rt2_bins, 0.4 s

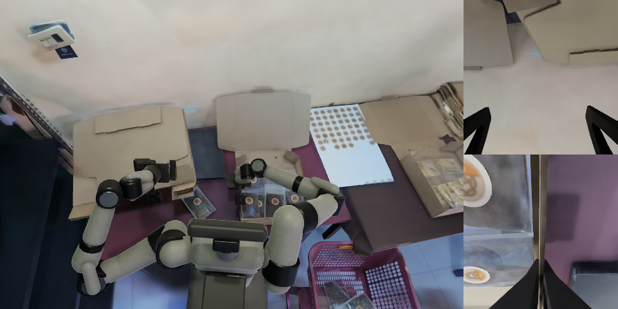R 366 -17 79, 15 3 -99, -12 99 2, 3. L 281 252 415, 79 -3 -61, 0 100 -4, 89. Camera -181 -17 1263, 51 3 -86, 7 -100 1

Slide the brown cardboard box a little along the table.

0 128 124 127 128 128 128 255 128 128 128 128 128 128 1
